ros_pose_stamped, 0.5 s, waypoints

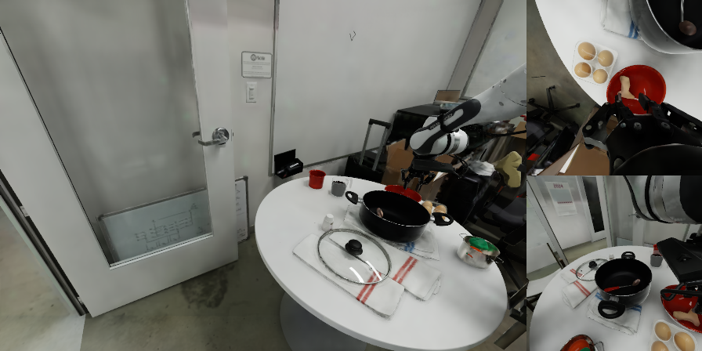R 620 -358 98, -1 -2 -100, 82 57 -2, 40. Camera 344 731 605, 71 -53 -47, -59 -81 3
pose: {position: {x: 0.6201, y: -0.3580, z: 0.0976}, orientation: {x: 0.463, y: 0.886, z: -0.012, w: 0.003}}
gripper: {position: 0.0403}

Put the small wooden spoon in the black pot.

pose: {position: {x: 0.6285, y: -0.3641, z: 0.0863}, orientation: {x: 0.472, y: 0.881, z: -0.023, w: 0.002}}
gripper: {position: 0.0396}
